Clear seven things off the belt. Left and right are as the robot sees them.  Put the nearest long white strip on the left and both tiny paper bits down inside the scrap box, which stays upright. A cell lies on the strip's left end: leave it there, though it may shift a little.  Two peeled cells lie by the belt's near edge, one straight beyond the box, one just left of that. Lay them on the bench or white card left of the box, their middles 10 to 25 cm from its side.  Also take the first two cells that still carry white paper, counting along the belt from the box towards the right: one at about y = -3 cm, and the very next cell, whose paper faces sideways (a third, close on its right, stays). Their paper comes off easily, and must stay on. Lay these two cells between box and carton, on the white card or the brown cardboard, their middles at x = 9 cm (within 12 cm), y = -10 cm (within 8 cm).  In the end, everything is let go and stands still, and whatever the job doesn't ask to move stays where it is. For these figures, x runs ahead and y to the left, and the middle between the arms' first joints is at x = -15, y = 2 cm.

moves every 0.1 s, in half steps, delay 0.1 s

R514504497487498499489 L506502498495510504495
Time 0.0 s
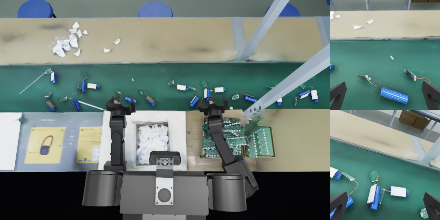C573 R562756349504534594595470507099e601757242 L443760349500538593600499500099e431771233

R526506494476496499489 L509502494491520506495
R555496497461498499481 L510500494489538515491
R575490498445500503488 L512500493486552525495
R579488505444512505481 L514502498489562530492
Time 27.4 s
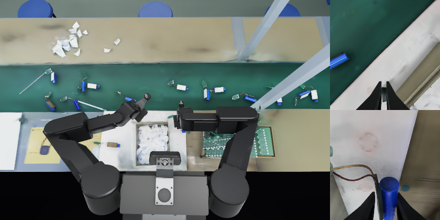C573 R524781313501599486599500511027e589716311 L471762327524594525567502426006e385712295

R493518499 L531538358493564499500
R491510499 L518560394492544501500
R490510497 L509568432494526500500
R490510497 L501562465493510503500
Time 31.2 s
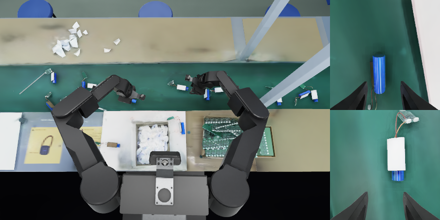C573 R539781370455589506519503598045e596706311 L450782353504600499471500404043e398700310

R503484525 L487494522503500507500
R499482513 L493488514
R500482515 L494490511
R497482514 L494490511
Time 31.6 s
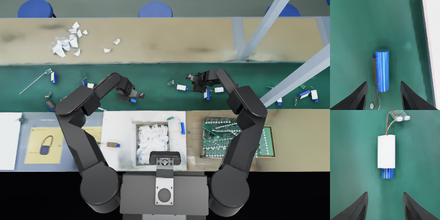C573 R540782373456590508517500598045e594705312 L448783355502600498471498404043e400700312

R497482514 L496490510
R497484510 L499492509
R498492505 L500496504
hold
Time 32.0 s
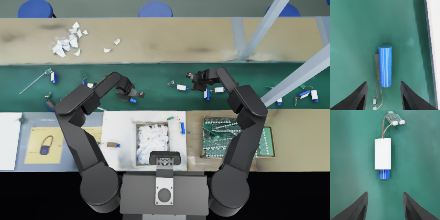C573 R540780374456589509518499598045e594704313 L448781357500600499471499404043e401699313

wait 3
R497516497 L500518500500498500500
R493536494 L500536500500496500500
R489554494 L502552495
R485566489 L503566486
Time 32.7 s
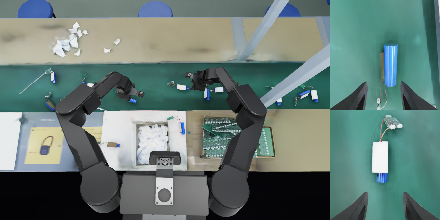C573 R538780376454588510518497598045e593705313 L447783359499600502471501404043e402700313

R488562487 L501558482493498499500
R497552486 L500542485
R504538490 L499528492
R506534489 L500526489
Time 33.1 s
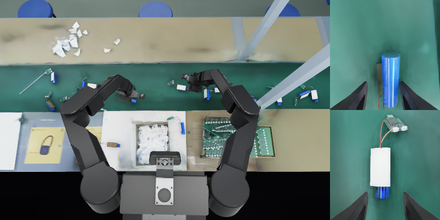C573 R534787376454588510518498598045e588708315 L447790358500600500471500404043e404704313

R505532485 L502524484
R504528483 L502520484
R506526483 L500516485
R507524484 L500516485
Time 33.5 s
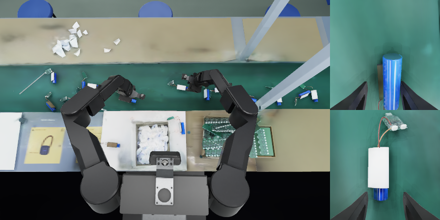C573 R534788376454588510518498598045e587708315 L447792358500600500472500404043e404704314

R507524484 L501516487
R507524484 L501516487
R506518487 L500512489
R504508494 L502506495
L501504497
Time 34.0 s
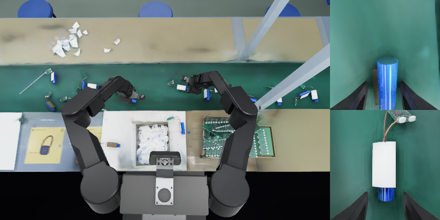C573 R535791374455589509518499598045e587709315 L447793357500600499472499404043e404705313

L501502497
L501502497
L501504497
L501504497
L501502497
L501504497
L501504497
L501504497
L501502497
R502500499 L501504497
R504500500 L502504495
L500504496
L502504495
R502500499500500500460 L502504495500498500460
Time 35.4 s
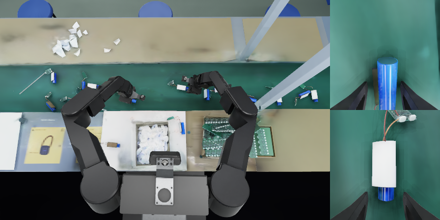C573 R535791374455589509517499598045e587709315 L447793357500600499472499404043e404705313

R502500499500500500460 L502504495500498500460
R503500501500500500469 L503504492499500498470
R504500500500500500482 L501504493499500498473
R503500501500500500482 L500504494497500499473
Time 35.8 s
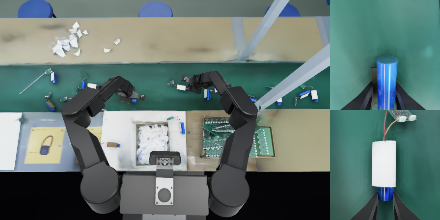C573 R535791374455589509517499598019e587709315 L447793358499600500473500404027e404705313

R503500501500500500482 L501504493497500499473
R505486502 L500492496
R507472501 L500478496
R521448498 L499452498
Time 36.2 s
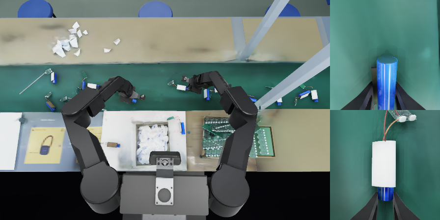C573 R535791374456589508518499598019e588709314 L448793356500600499473499404027e404705313

R528424500 L495428509
R523420508504500505490 L484424519507500501490
R512430508507498506490 L483422533512500502490
R495458504504496505490 L489446526509498501490
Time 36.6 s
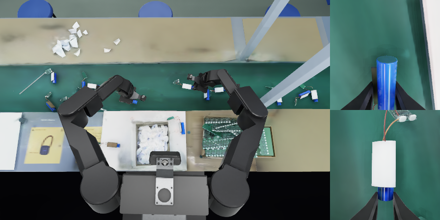C573 R543782373457590508519500598019e595705312 L449786354500600496472496404027e402703313

R490474502502496506490 L490468519506498500490
R488480507 L488476518
R489480511 L486478519
R489480511 L486478519
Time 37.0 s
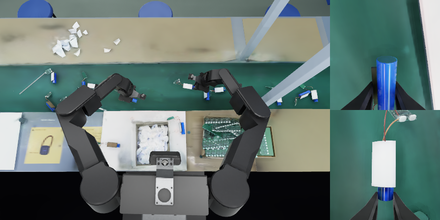C573 R543780372457590507517500598019e597704311 L449783354500600497471497404027e401701312

R489480511 L486478519
R490482508 L490478517
R493490505 L496484512
R496496500 L500494504
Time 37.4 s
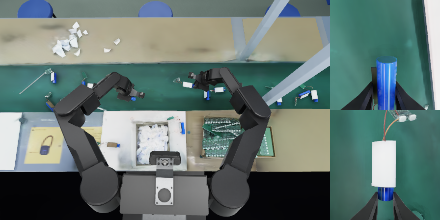C573 R543778373456589509518499598019e597703311 L448781356500600499473499404027e400699312

hold
hold
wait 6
R491496482507498495490 L491496482500506500490
R482492466512496493490 L479492463498512501490
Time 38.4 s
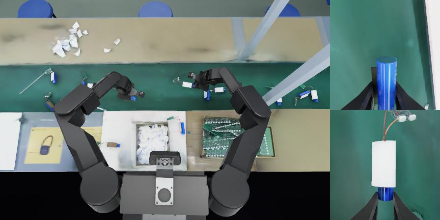C573 R542778374456589510518498598019e598703310 L448780356500600499472499404027e399698311

R466488415519490494490 L459486424498518501490
R465496381524492490490 L449486395500520500490
R461502334520496492490 L444490365500520500490
R460498320518504497490 L446498349497518499490
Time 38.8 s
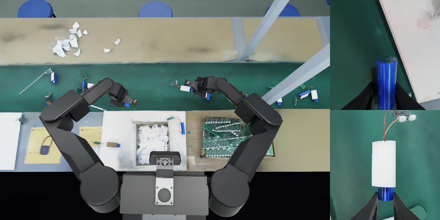C573 R539774363463590525519481596019e609705301 L439776343500600500463500407027e388696303

R470492314512516504490 L454510344495518498490
R486496310506526509490e563556388 L457514351497516499490
R493502311500530511490e547560391 L473532384499512498490
R493504322496536512490 L485548409497510497490e472528442
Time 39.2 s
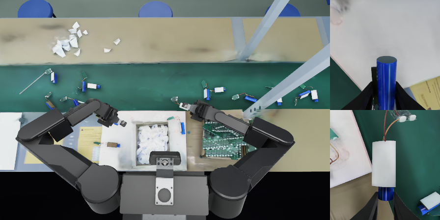C573 R537773333470586541538471588019e621714284 L426777318498600501455500411027e373694285

R484500327493538514490 L499550449497506497490e491534473
R475500327486538514490 L508542471496502495490
R459506324481536516490 L504524490
R441508326477536522490 L505514491
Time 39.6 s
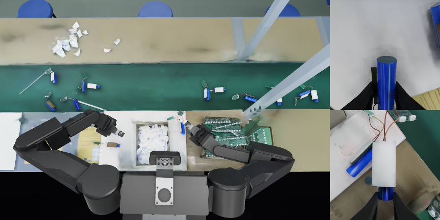C573 R538772305481585549567475570019e622728267 L425784309499600500452500412027e370697279

R426520333474536528490e420638392 L504510494
R430530343474536526490e416626361 L504510494
R451550379477528518490 L504510494
R465560419486518512490 L504510494
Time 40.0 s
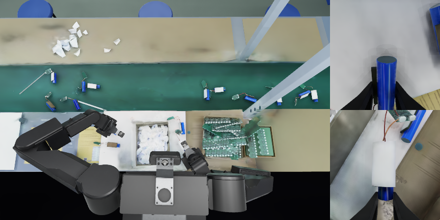C573 R527775276479588543586495551019e610750249 L425785309500600500452500412027e370698279

R493560462494508500490 L502508495
R495556467492502497490
R498534479495500498490
R496520480
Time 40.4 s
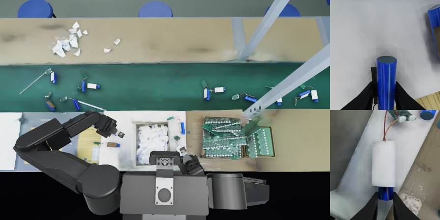C573 R525782271479588543589499545019e606754240 L425786308500600499452499412027e370698279

R496512480
R496510480
R497510482495498498522 L503500501500500500517
R497510482495498498522 L503500501500500500517
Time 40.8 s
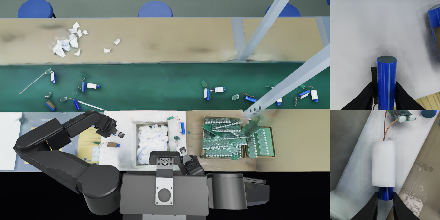C573 R525783271479588542589500545019e606754240 L425786308500600499452499412027e370698279

R497508486497498499520e496504484 L503500501500500500516
R497506493e497502486
hold
R501498508
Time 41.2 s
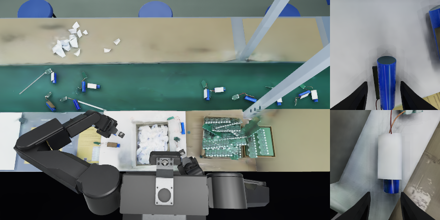C573 R524785268479590539589500546039e606754238 L425786308499600499452499412043e370699279

R500498506
R500498506
R501498504
hold
